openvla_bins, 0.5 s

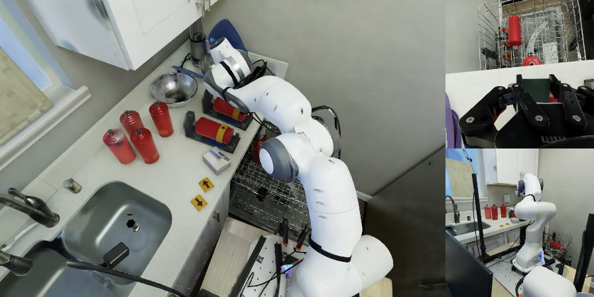R 140 -202 1043, 47 53 71, -50 82 -28, 45. Camera 878, 0 -56 -83

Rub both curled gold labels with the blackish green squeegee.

116 149 122 128 128 128 88
